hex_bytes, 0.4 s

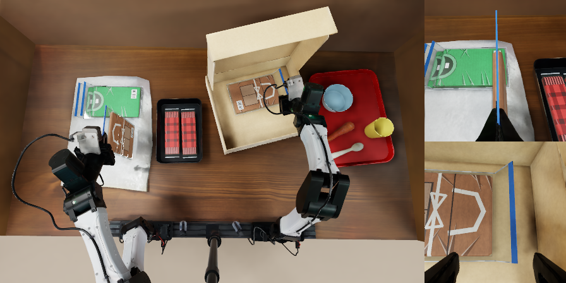R 292 943 358, -9 75 66, 97 -10 24, 57. L -342 793 164, 2 56 83, 100 0 -2, 1. Camera 1056, 0 98 18, 100 0 0

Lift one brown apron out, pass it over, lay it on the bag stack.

7877FB9387FF8077FD63C67D5F38FB78381072AFFF
